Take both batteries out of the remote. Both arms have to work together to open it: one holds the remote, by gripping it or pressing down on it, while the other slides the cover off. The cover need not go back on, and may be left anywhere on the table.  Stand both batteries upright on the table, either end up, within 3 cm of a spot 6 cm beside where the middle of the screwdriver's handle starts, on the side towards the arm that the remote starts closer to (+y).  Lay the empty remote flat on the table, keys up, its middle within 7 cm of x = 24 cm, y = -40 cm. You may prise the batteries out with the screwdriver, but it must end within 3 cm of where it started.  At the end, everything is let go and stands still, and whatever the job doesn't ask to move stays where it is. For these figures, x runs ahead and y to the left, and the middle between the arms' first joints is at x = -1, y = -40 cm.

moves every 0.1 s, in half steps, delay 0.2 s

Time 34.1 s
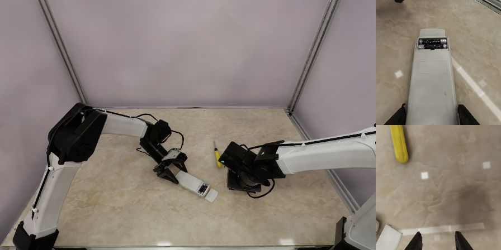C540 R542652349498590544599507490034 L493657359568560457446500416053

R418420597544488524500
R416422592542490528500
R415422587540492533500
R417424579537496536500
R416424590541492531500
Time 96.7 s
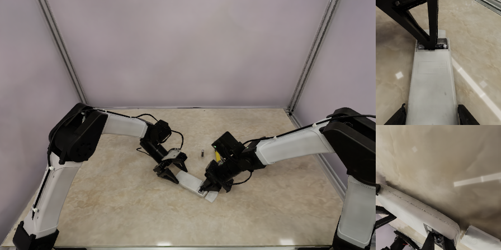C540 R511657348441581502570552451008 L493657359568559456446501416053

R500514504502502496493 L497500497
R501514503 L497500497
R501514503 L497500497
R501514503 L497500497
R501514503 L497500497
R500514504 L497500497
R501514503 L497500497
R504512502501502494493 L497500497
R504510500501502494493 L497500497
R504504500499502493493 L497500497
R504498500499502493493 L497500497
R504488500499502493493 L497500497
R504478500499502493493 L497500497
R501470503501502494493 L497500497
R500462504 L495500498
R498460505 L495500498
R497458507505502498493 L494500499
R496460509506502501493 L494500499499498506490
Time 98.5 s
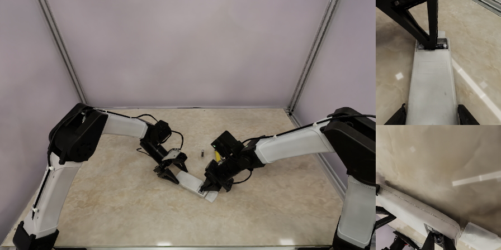C540 R512657347443582501571550450008 L494657359569558456446501416053

R496462509506502501493 L494500499499498506490
R496464509506502501493 L494500499499498506490
R496464509506502501493 L494500499499498506490
R496464509508502501493 L494500499
R496464509508502501493 L494500499
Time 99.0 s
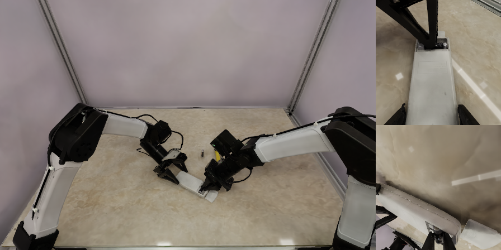C540 R512656347444583500571549450008 L494657359569558456446501416053

R496466509508502501493 L494500499
R496472509505502502493 L494500499
R491478509505500504493 L494500499
R491488505 L494500499
R492496499 L494500499
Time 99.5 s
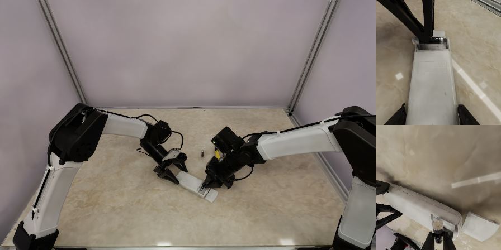C540 R512652349445583504571550450008 L494657359569558456446501416053

R495500498 L494500499
R495498498 L494500499
R496500498 L494500499
R495500498 L494500499
R495500498 L494500499
R496500498 L494500499
L494500499
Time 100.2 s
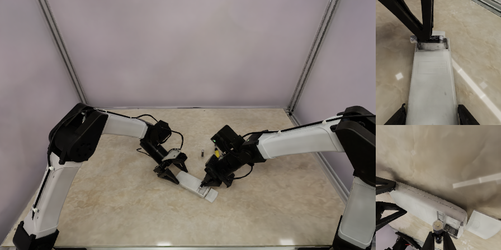C540 R512652349444583504571550450008 L494657359569558456446501416053

L494500499
L494500499
L494500499
L494500499
L494500499
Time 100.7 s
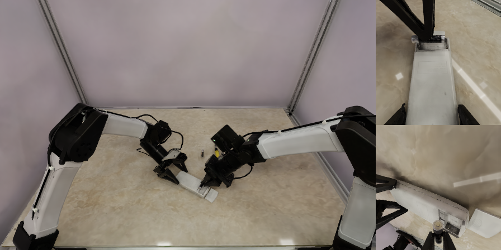C540 R511651349443582503570551450008 L494657359569558456446501416053

L494500499
R500500504509498500493 L494500499
R500494509516494498493 L494500499
R502486514529488498493 L494500499
R507476518541484496493 L494500499
R508466521550482496493 L494500499
R508462521557480495493 L494500499
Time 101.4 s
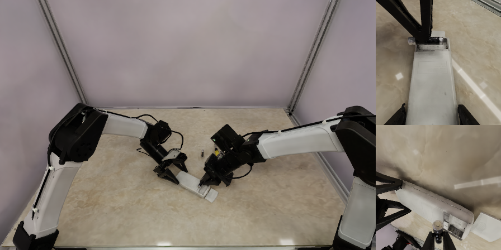C540 R511650351443581508572555457008 L494657359569558456446501416053

R510468522558480493493 L493494497497498507490
R513476525559480491493 L490486493496498509490
R516480529559482489493 L492470494491492511490
R517480531560482487493 L492454494484488512490
R514478532562482488493 L496446498474480515490
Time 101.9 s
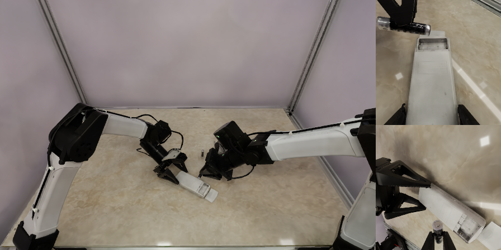C540 R511643355441576525575564484008 L493657359568559456446500416053

R512476536563484486493 L502438501467474516490
R512478536563486486493 L506438507462468516490
R512478536564488484493 L510436511460464515490
R514480537564490484493 L511436514459462513490
R514478537564492484493 L512434516459462513490
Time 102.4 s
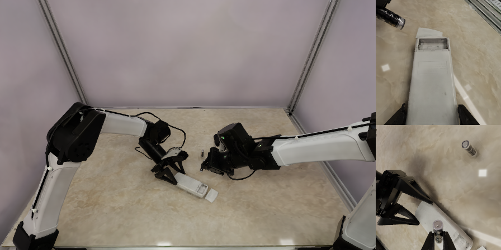C540 R512640360441569542579560512008 L491655356565560453457478412053

R513476539565494483493 L513432519459462513490
R513476539566494483493 L515432520458460512490
R513476539565496481493 L516432523458460510490
R513480539565498481493 L516430523458460510490
R513486539564502478493 L516430523458462510490
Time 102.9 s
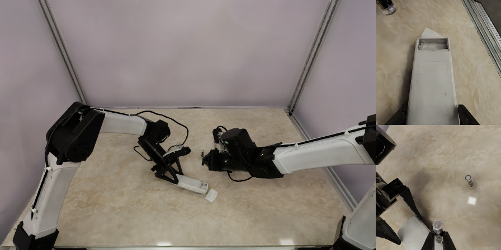C540 R514638366443557559582545535008 L491653355565557451479451415053

R513496539563504477493 L515428524458462510490
R515508535558508473493 L515428526458462510490
R516510533558508473493 L514428528458460510490
R511518533553508475493 L513428530458460510490
R508526536546508479493 L512428532460460511490
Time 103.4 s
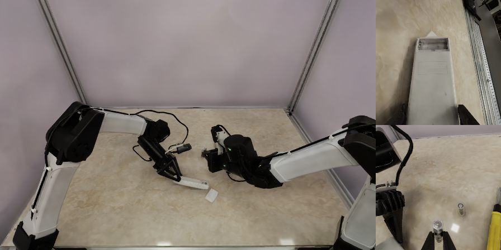C540 R515637372448541575585521548008 L492651354567553448501430429053

R511546540532508481493 L510430533460462511490
R512560542522508486493 L510430533460462511490
R515552540515508491493 L508430532458462512490
R514540537511508494493 L508430532457462514490
R510516531511508500493 L506432531457464514490
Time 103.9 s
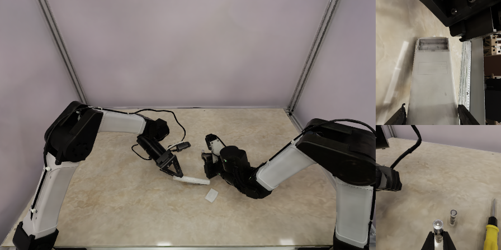C540 R514649377452536580586503550008 L492648354570549448522416450053

R508522517508506497493 L507432529457464514490
R508530506504504495493 L505432528456464516490
R510538502501504494493 L504434530456464516490
R512548499498504490493 L504434530454464515490
R511554494495502487493 L504434530454464515490
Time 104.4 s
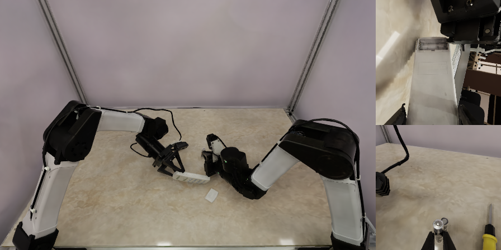C540 R515648382453528584588504547008 L492645354572545447540411478053

R512558492493502486493 L504434530453466517490
R512562488490500483493 L502434529456466516490
R512562488490500483493 L502436529456466516490
R511560485490500483493 L502436529456466516490
R511556485490500483493 L502436529454468515490
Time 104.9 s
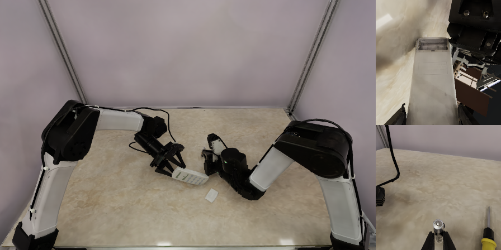C540 R515648383455525585589505546008 L492642354574541447554416509053

R509554484489498484493 L500436529455468513490
R509552484489498484493 L500438529455468513490
R508544486493498486493 L499436526455470513490
R507538488494500489493 L500436524455472513490
R506520492496500494493 L499436522455472513490
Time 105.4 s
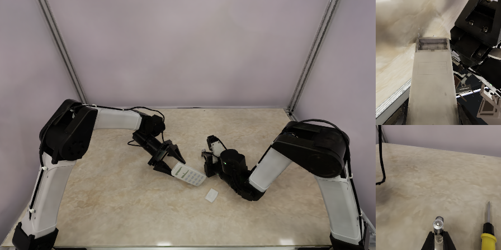C540 R516653383456530584589502546008 L491640355576538448561432540053

R504502495 L500434520452472514490
R504500495 L499434517450474513490
R504500495 L498432514451474511490
R503500497 L496432514449474510490
L496430514450474509490
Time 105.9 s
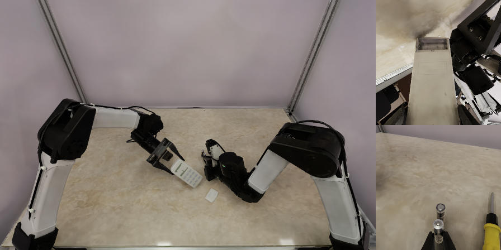C540 R516655382456532584589500547008 L490638356578536448563455563053

L496428514450476509490
L494428513451476507490
L495426515450476504490
L497426516456476500490
L498426519460478496490
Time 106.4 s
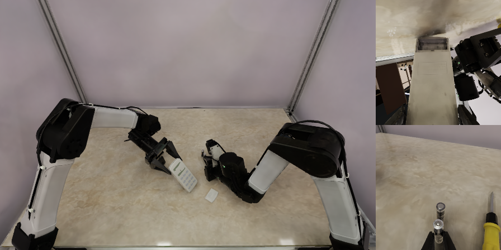C540 R516655382456532584588500547008 L488639356578535448559486579053

L501426518470482489490
L505426518480486485490
L508426517487488479490
L510426517493490477490
L510426517495492476490
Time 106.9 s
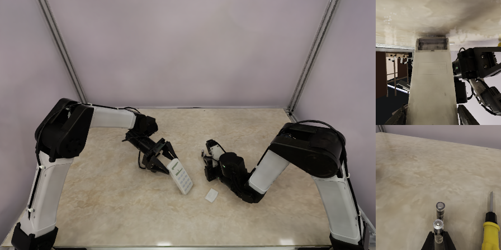C540 R516655381456533584588500547008 L486639356579534449553504584053

L511426520500492476490
L512426518500494476490
L512428516501494474490
L514440513500496476490
L515456506498498479490
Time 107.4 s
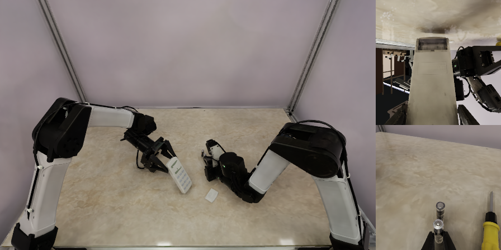C540 R516655381456533584588500547008 L485635358580533451551504586053

L512474503496500485490
L508486501496500489490
L506494501497500492490
L503502499
L501508498
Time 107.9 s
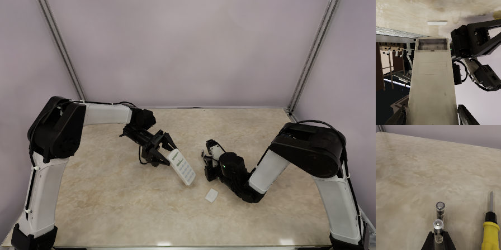C540 R516655381456533584588500547008 L487629359584526451550501587053

L499510497
L499512497
L498512499
L498512499
L498512499
L499512497
L499512497
R500500500500500500533 L498510499
R500500500500500500533 L498510499
R500500500502500501528 L498508499
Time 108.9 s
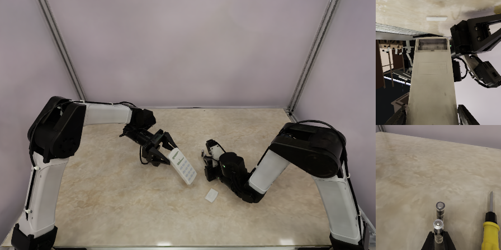C540 R516656381456533584588500547012 L487628359584524451550500587053

R496486505505500504500 L499506497
R495482507506500507500 L499504497
R493482506506500507500
R493482506506500507500
R496484505506500507500
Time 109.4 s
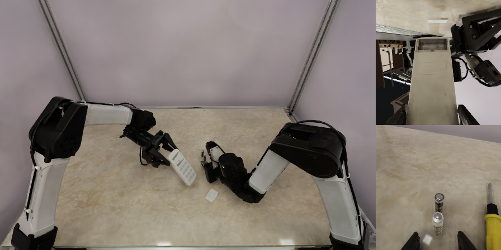C540 R517658381457536583588498547040 L487630359584524451550501586053

R496488505505500504500
R500490500
R504494495
R507488484
R509480474501498498500
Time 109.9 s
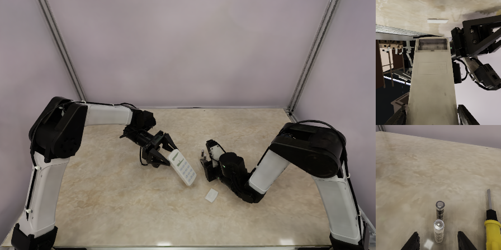C540 R516655381456533584589500547040 L487630359584524451550501587053

R508460458502488501500
R502440451505480504500
R499432438506468507500
R491432426508458508500
R482440413509450509512
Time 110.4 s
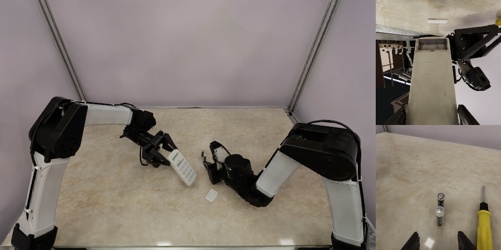C540 R520650375452532582586501550040 L487630359584524451550501587053

R471446406509448509512
R468462429508458506508
R463470431508460506516
R465478436508462506515
R467484435509464504510
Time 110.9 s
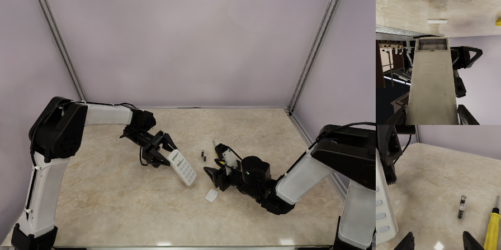C540 R517641361433525570573503569057 L487630359584524451550501586053

R472482448509470504500
R474482456508474506512
R478486462507478503512
R479492462505478502508
R482498466504480500500
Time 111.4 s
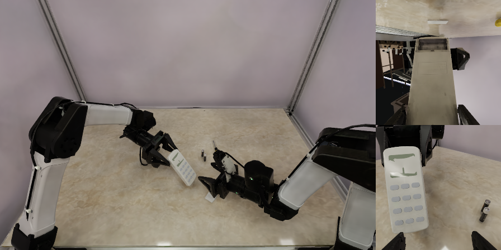C540 R513640353423522560562503578077 L487630359584525451550501586053

R485500469503482499500
R489504471503484499500
R489508471502486496505
R489512471502486496505
R489514475500488496500
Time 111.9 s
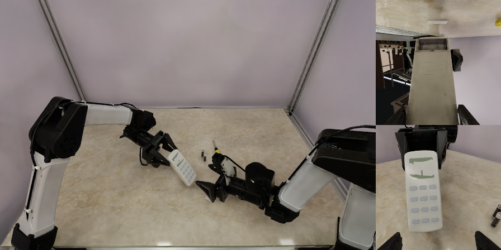C540 R511639349419520555557503582079 L487630359584525451550501586053

R493514482500488496500
R496516485501490494500
R497516488501492494500
R499516488501492494500
R499516488501494494500
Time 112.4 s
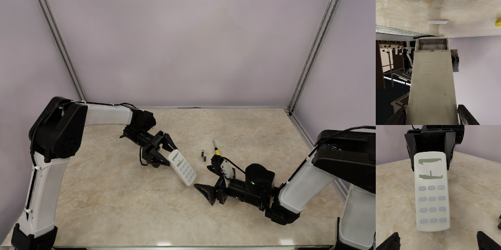C540 R510638348417519553554503584082 L487630359584525451550501586053

R498516490500494496500
R499512493
R498508495
hold
hold
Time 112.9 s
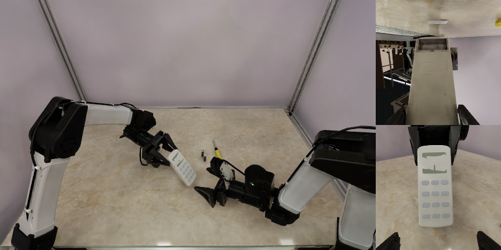C540 R509641346416521550552502585082 L487630359584525451550501586053

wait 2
R494498504
R489500506
R474502515502498501496
R459502523
R447496531503498503492
R449490530505500504495
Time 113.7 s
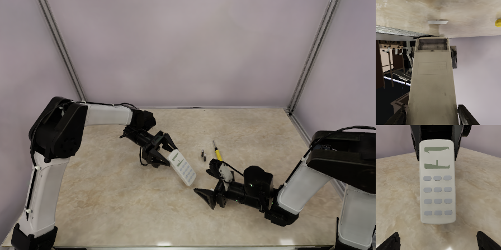C540 R508643347416523549551502586079 L487630359584525451550501586053

R458492525
R467498520
R472498518
R474498519
R475498517
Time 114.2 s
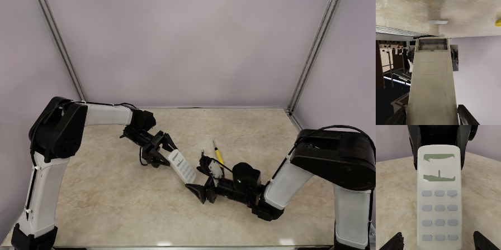C540 R501642350415520549550501586075 L487630359584525451550501586053

R475498517500500500500
R478500514
R481500513
R484498511
R487498510
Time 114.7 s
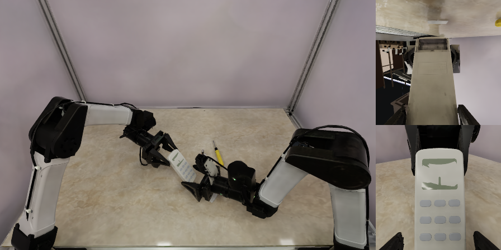C540 R498642352415519549550501586075 L487630359584525451550501586053

R490498509
R490498509
R490498509
R490498509
R492498508
R496502505
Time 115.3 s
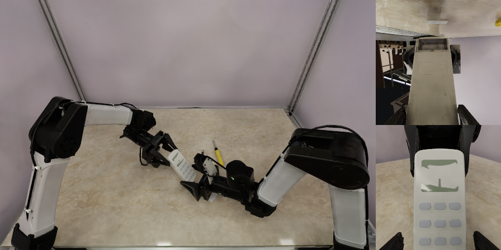C540 R497642353415519549550501587075 L487630359584525451550501586053

R499504502
hold
hold
hold
hold
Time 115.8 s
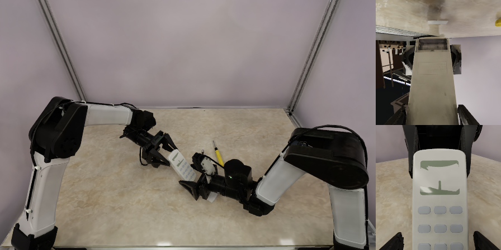C540 R496642353415520549550501587075 L487630359584525451550501586053

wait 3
R502498501501500503460
R502498501501500503460
R502498501501500503460
R500496500501500503460
R500498500499500502460
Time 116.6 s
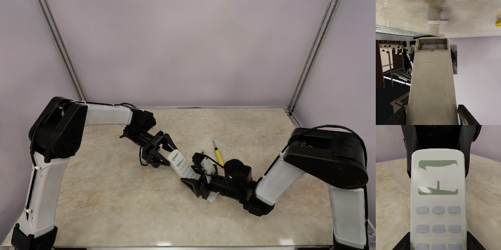C540 R496642353415520549550501586054 L487630359584525451550502587053

R500496500499500502460
hold
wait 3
L499498502500500500525
L499498502500500500525
L500498500500500500523
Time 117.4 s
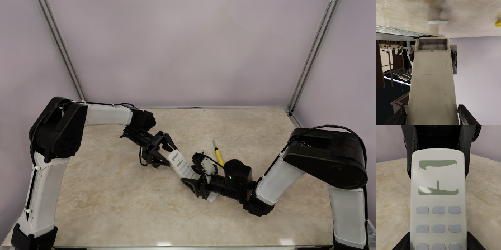C540 R496642353415520549550501586054 L487630359584525451550502587053

hold
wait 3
L495492502498498499500
L490484502495496498500
L479464508493492495500
L466446513490490493500
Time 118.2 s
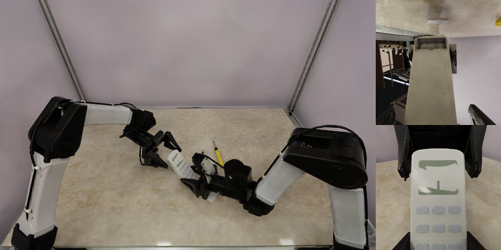C540 R496642353415520549550501587054 L487629359584525451550501587076

R507518499496502489490 L459436519491486491500
R513538495488500477490 L459432523491486490500
R522554490480500465490 L471442522496488489505
R531558490475502454490 L481452518499492488505
R532544488474502451490 L491468509498496490500
